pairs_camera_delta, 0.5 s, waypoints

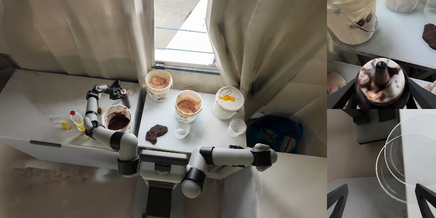R 469 338 1275, -44 54 71, 21 -71 67, 89. L -283 -106 1352, 79 21 57, 12 87 -48, 53. Camera 1346, 2 -46 -89

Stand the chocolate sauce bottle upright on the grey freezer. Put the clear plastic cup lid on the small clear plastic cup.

R: position x=+5 y=+18 z=-4 rotation rx=-4.7 ry=+0.1 rz=+22.5 grip=-43 | L: position x=-1 y=-6 z=+7 rotation rx=+1.5 ry=-0.1 rz=-0.5 grip=-11
